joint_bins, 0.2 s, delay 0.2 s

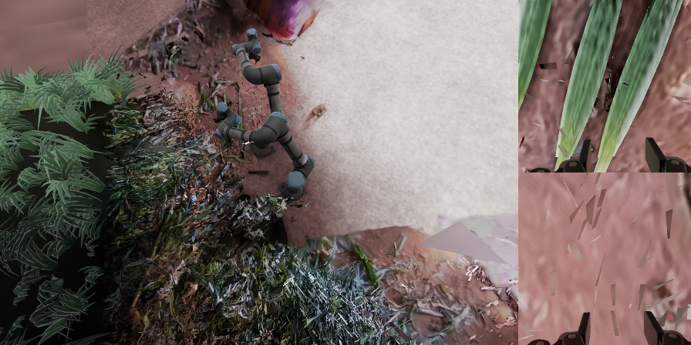R joints -197 -138 -57 -76 90 -164, -351 -933 152, 0 1 -100, 84 -54 0, 51. L joints -155 -129 -83 -43 80 -153, 163 -560 137, -4 -31 -95, 100 -6 -2, 51. Camera 555 643 1993, -20 -33 -92, -85 52 0

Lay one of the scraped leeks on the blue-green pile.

128 128 128 128 128 128 148 127 119 143 122 124 135 150
